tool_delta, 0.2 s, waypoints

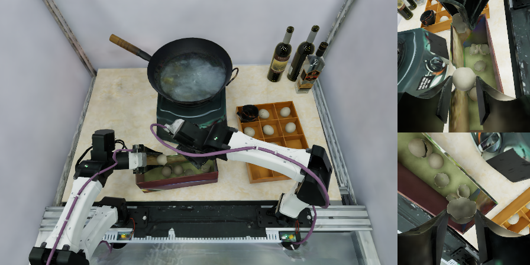R -31 784 339, -31 87 39, 63 -13 77, 40. L -167 777 320, 95 27 16, 8 30 -95, 38. Camera 959, -3 88 48, 100 4 0

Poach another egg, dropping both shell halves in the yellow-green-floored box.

R490503499496500501489 L495505499500501498489
